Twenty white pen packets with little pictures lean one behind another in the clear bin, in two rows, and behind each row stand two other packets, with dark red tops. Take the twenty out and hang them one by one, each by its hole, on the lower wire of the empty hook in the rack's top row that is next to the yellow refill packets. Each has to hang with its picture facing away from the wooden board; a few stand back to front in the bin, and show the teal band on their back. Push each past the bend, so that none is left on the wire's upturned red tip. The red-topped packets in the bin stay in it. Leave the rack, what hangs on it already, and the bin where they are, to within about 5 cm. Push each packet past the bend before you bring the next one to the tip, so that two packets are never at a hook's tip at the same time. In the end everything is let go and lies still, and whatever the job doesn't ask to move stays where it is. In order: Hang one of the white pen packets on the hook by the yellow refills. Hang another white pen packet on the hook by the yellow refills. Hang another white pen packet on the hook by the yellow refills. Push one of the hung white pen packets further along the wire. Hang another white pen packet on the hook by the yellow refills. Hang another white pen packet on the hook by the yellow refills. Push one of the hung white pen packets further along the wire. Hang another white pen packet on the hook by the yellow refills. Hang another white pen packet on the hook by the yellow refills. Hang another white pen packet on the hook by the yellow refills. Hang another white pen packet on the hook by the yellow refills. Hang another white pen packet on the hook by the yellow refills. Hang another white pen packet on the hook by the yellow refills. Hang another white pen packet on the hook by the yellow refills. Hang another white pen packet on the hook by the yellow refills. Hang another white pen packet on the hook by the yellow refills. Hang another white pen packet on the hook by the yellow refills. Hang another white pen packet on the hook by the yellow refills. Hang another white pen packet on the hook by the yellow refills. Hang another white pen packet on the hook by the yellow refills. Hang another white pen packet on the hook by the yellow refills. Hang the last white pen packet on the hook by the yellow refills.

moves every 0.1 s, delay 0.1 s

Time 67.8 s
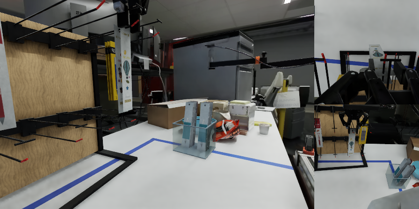C508 R484474337499600500454500411033e599392299

R491501505
R495501502
R498501501500500499520
R500501500500501499520
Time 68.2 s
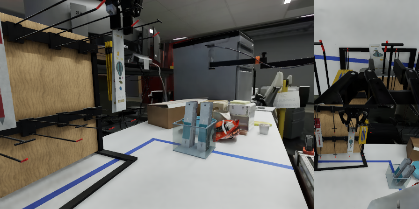C508 R481474338499600500454500411033e596391301

R501501500500501499520
R503503499500501499514
R505506498499500498506
R506507498
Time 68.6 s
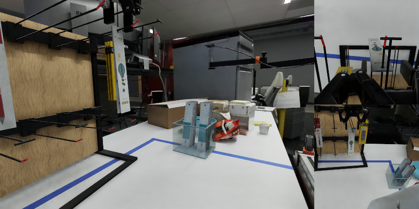C508 R480472338498600501454500411053e595391301

R515506493
R525504488
R537501482
R546498476
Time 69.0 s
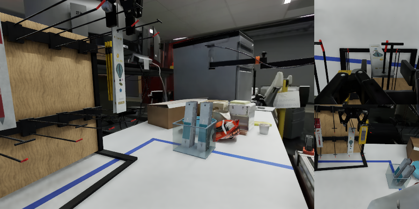C508 R483474338501600500454500411053e598392300

R547496475
R550496474499497502500
R553498475499493503500
R556501475499490504500
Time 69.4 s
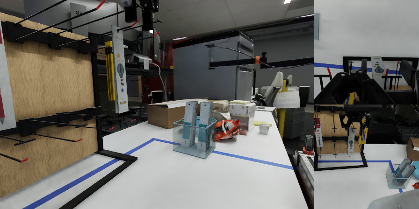C508 R495473333502600502455503411053e608394295

R545502480498491504500
R546504487497488505500
R548507493497485505500
R553510496496482505500
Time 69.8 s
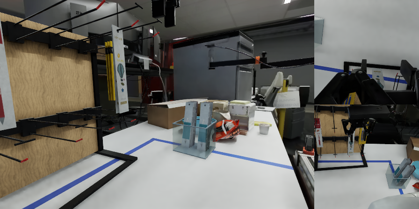C508 R506474330500600504463504407053e620398290

R542508495497486504500
R541510501497485505500
R541512508498483505500
R545515514499481504500
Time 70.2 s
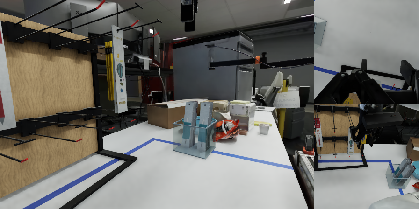C508 R516475332498600502473502404053e630403287

R536512510499485504500
R533513513498484504500
R531515517498482505500
R532517523498480505500
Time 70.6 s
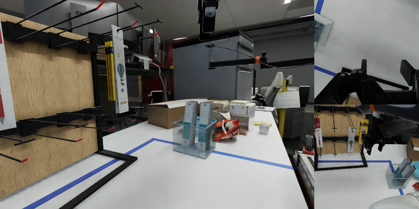C508 R527479339496600502488502401053e639408286

R524515516498484505500
R518515520498484506500
R513516526499483506500
R512518535499481506500
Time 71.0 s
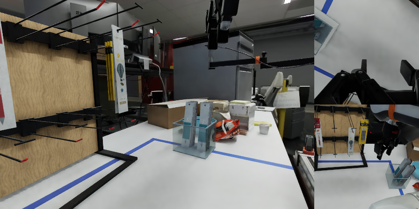C508 R535483346495600500502500400053e643411287

R508516527499485506500
R503516529499484506500
R499517533499483505500
R497519540499481505500
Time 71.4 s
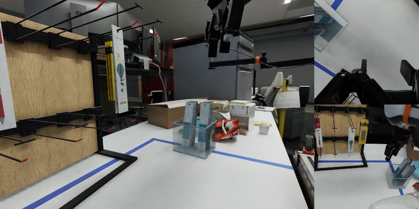C508 R538486356492600499516501401053e643411290

R497516532498485504500
R493515534498485504500
R489513538498483504500
R487513544498481504500
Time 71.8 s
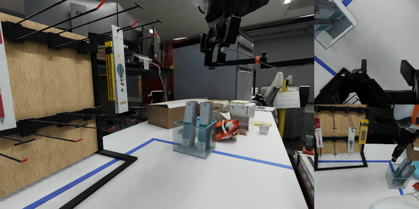C508 R539491366489599497529500404053e640407295

R487510535498485503500
R485511536498485503500
R482511539499483503500
R481513544499481504500
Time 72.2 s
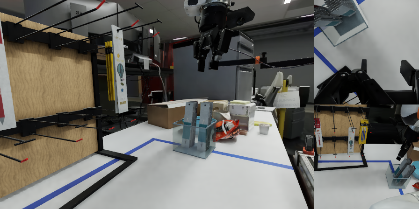C508 R537494377488599494542500409053e633402303

R484511536499485503500
R484512538498485503500
R483513539498484503500
R480515544497482504500
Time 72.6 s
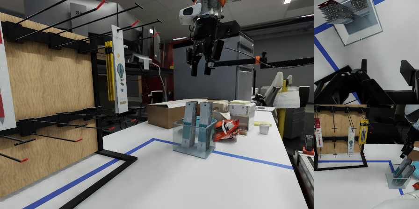C508 R535497388488599491555500417053e625398312

R482512534498486504500
R483518534498486504500
R484523534498484504500
R485527535497483504500
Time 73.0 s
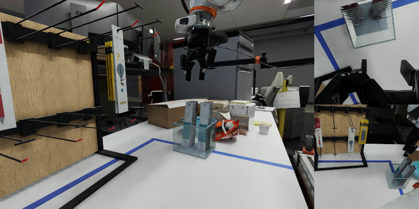C508 R532501397487598487566499425053e615395320

R487523530498487503500
R489524525500489502500
R490523519500491502500
R492522515500492503500
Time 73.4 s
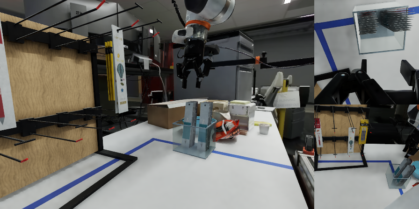C508 R531509404488598484575498433053e603394326

R494520513500494503500
R494516512501495503500
R494513510501496503500
R494510509501496504500
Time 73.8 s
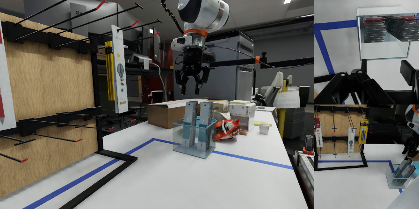C508 R531514406489598482578497437053e594393327

R494509508500496504500
R494509508500496504500
R494509508501497503500
R494507507501497503500
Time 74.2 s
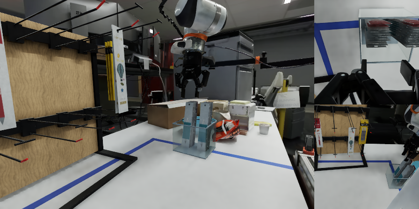C508 R531517407489598481579497439053e589393327

R494504506501498503500
R494501505501499503500
R494499505501499503500
R494498504501499504500
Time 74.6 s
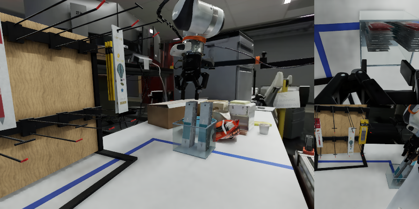C508 R531519408490598481580496440053e584394327

R494498503501499504500
R495499502501500503500
R497499501
R498500500
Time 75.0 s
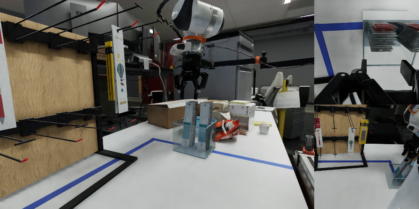C508 R530518409488598482580499440053e584394327

hold
hold
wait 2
R500505499
R500510499
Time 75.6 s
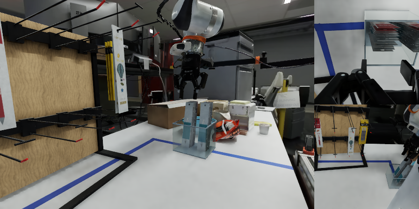C508 R529518409487598482580500440053e583394327

R501513499
R503513500
R505513502
R505513503
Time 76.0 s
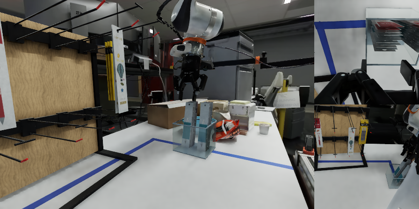C508 R529520408485597482580501440053e581394327

R506513504
R507513505
R507512505
R506509504
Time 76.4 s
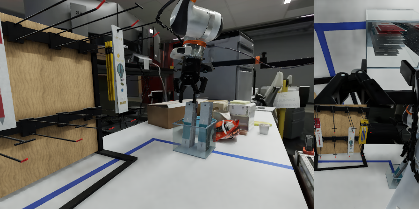C508 R529523409485597482580501440053e577395327

R505507503
R503505502
R502503502
R502503502
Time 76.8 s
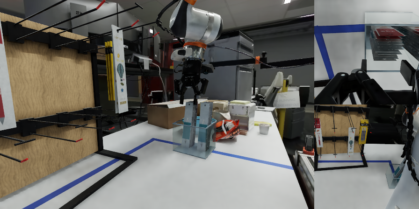C508 R530524409486597482580500440053e575395326

R502503502
R502502502
R501502501
hold
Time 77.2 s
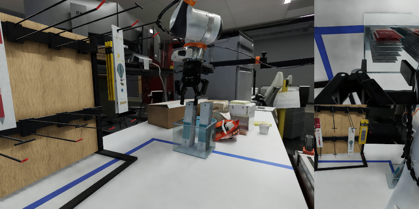C508 R531524409487597482580500440053e575395327

hold
hold
R500498501
hold
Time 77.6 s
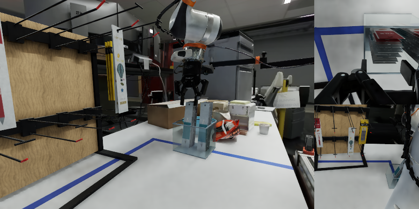C508 R530524410487598482580500440053e574396327

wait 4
R500500499500500500460
R500500500500500500460
R500500500500500500460
R500500500500500500460
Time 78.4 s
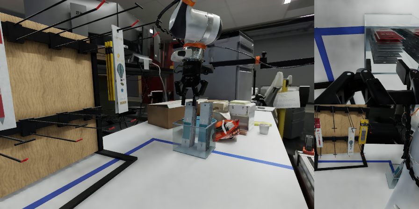C508 R530524410487598482580500440033e574396327

R500500499500500500467
R500500499500500500467
R500500499500500500467
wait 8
R500494499
R500488499
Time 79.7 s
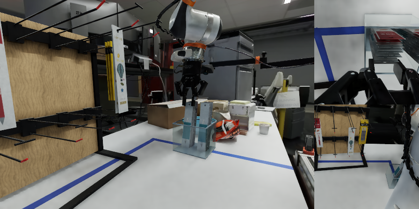C508 R530524410487598482580500441033e576395327

R500474499
R499461499
R500444500
R501431500498501503490
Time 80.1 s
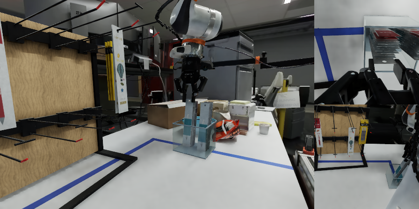C508 R531519410490598484581499441033e582394327

R501423497497503504490
R502420494497505503490
R505428485499512502490
R507438477500518499490
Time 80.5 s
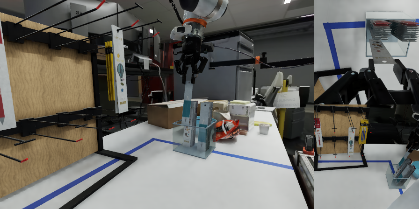C508 R531497411487598484578501438033e603394326

R508453464501522498490
R508465455501524497490
R508481461500518498490
R510489457500519497490
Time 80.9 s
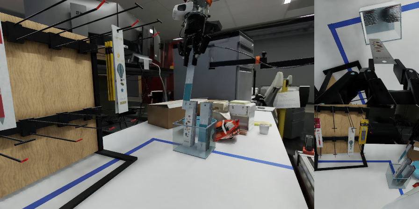C508 R531483403485598490563502423033e617396319

R511493454500520496490
R511497461499517496490
R509496458500518496490
R509495455500520496490
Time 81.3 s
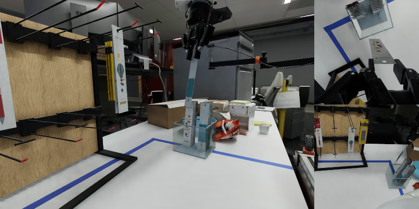C508 R531480394485599493551502414033e625398313

R509497463500516496490
R506497459500518495490
R504496457500520495490
R504499464499517495490
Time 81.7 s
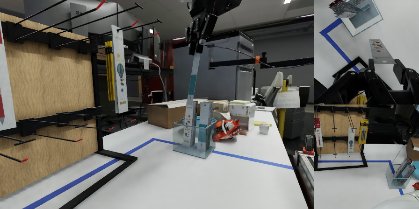C508 R531477383485599496535502406033e631400306

R501498461499518494490
R498498459498521494490
R498500465498517495490
R493499462498519495490
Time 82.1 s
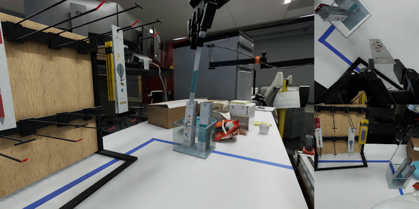C508 R529475373488599500517503402033e633402301

R490499460497521495490
R493501466496518496490
R489501465496519495490
R486501463496521495490
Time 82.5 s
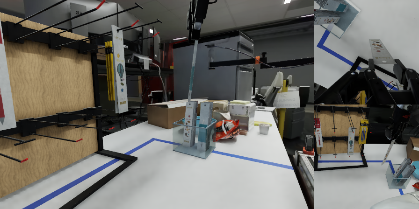C508 R524473363490599503498503400033e633402297

R489502469496517495490
R486501467496518494490
R483500465496521493490
R486501472496518494490
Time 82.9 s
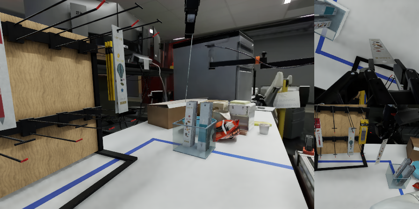C508 R519472353492600504480502402033e631401295

R483500470495519493490
R480499467495521493490
R483500473495518493490
R481501469495513493490
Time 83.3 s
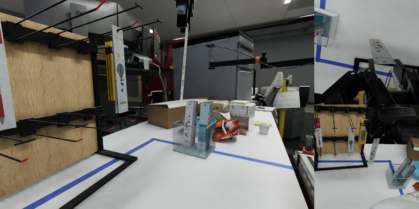C508 R513470345494600504462502407033e628400293

R481502467495510494490
R481502465495508494490
R485502471495506494490
R484504477495504495490
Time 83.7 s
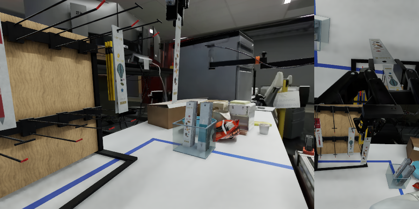C508 R508470337495600504455501411033e624399293

R483505482495502495490
R482505484495502495490
R482506485496501495490
R483506485496501496490
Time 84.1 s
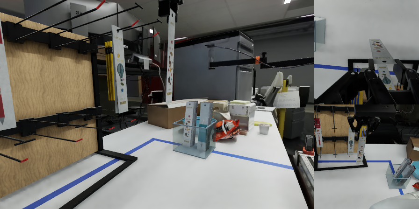C508 R504470334496600503454501411033e621397294

R484506486496501496490
R485506487496501497490
R485506488496501497490
R485506488496501497490
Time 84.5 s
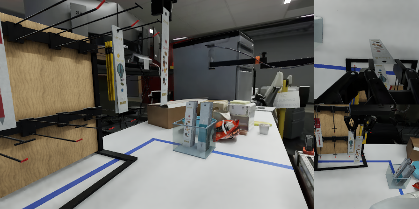C508 R502470332497600503454502411033e619396294

R486506489496501497490
R488506491496501497490
R491506492496501497490
R492506492496501498490
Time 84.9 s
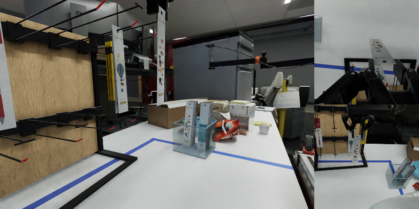C508 R500470331498600503454502411033e617396295

R493506492496501498490
R494506492496501498490
R495506494497501498490
R496504496
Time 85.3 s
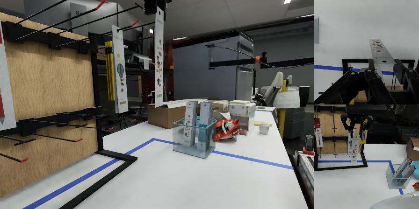C508 R499471330498600501454500411033e616395295

R498502498
hold
R502499500
R503498500
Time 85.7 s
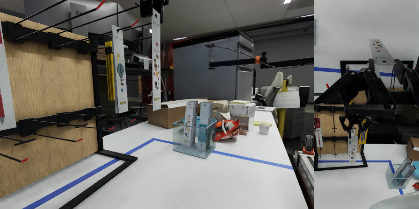C508 R497472329499600500453499412033e613394296

R503499500
R503499500
R504499500
R504499500
R503499500
R503499500
R502499500
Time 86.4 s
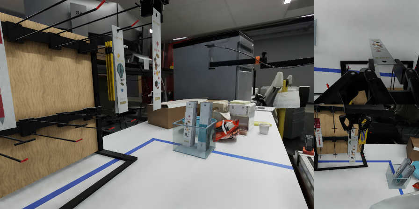C508 R498471329500600500453499412033e614394296

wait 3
R501502501
R501502501
R501502501
R501502501
R498502502
R494502504
R491501505
R488501507
R485501508
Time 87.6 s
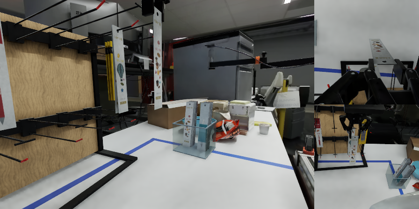C508 R498471329500600500453500412033e614394296

R482500509
R480499510
R479499511
R478499511
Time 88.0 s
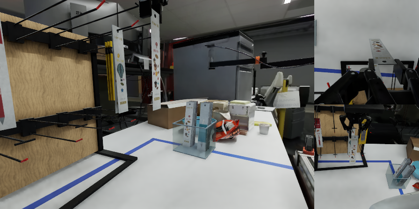C508 R497472330500600499453499412033e611394297

R478499512
R480499510
R480499511
R480499511
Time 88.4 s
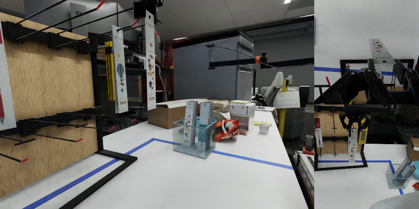C508 R494472331501600498452499412033e609393298

R482499511
R482499511
R481499512
R482499511
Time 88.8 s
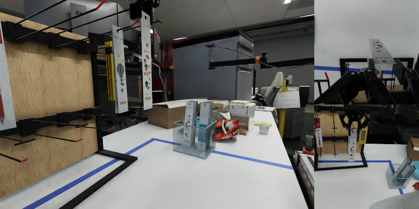C508 R492472332501600498452499412033e607393299

R484499511
R486500510
R487500509502498501490
R488500509502498501490
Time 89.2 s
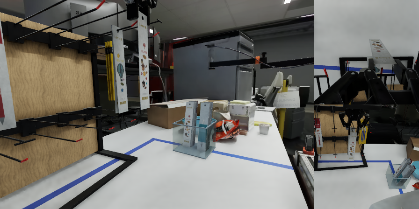C508 R491472332501600498452498412033e605392300

R488499509503498501490
R490500508
R493500505
R496500502
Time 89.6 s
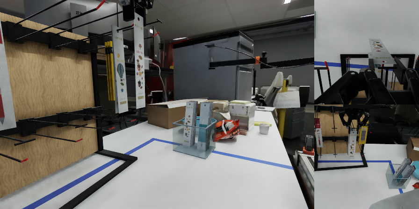C508 R489472334500600500453500412033e604392300

R498499501
hold
hold
hold
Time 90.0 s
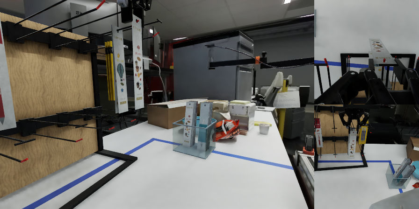C508 R488472335500600500454500411033e602392301

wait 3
R494502503
R488507506
R479507510
R472507514
R470505516
R469503517
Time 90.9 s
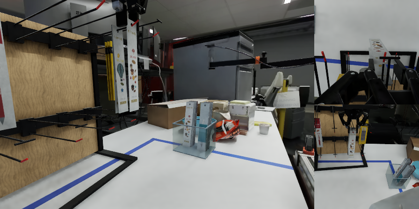C508 R484473337499600501454500411033e599392302

R478502512
R486502507
R493502503
R498502501
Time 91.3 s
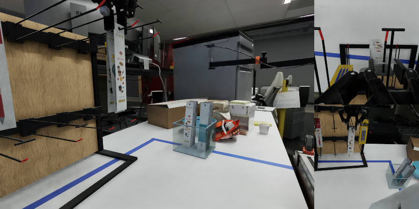C508 R477473340499600501454500411033e593391305

R500502501499500499520
R501502501499500499520
R501502501499500499520
R501502500499501499514
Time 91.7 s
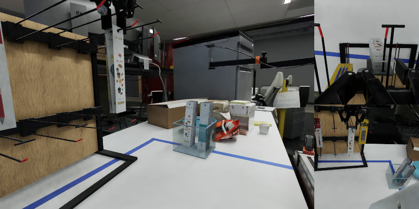C508 R477473340499600501454500411043e592391305

R502504499499500498505
R502504498
R512502493
R521500488
